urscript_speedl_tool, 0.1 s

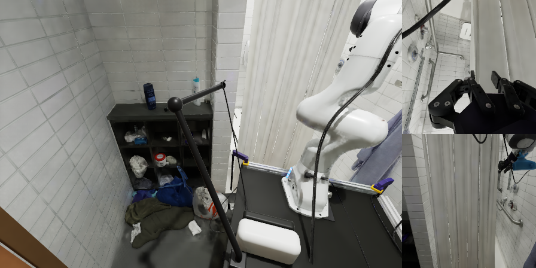R 875 215 1126, -27 62 74, -94 0 -34, 41. Camera 1121, 0 58 81, 100 0 0

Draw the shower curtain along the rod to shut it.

halt
